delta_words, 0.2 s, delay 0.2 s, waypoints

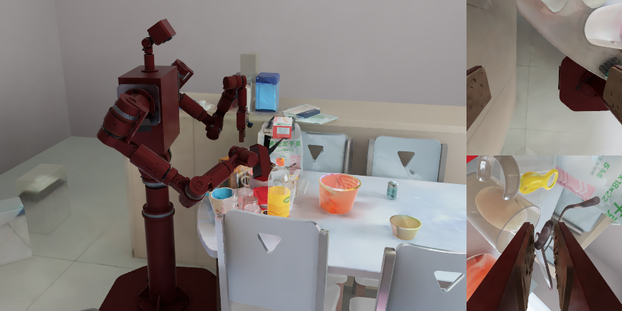R 176 748 1894, 60 47 65, -11 -76 64, 11. L 45 725 2252, 1 100 -2, -11 -2 -99, 74. Camera 897, 0 34 94, 100 0 0

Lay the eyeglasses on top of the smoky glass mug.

R right 16 down 14 away 12 ccw 1 tipright 2 close 11 L right 0 tipaway 0
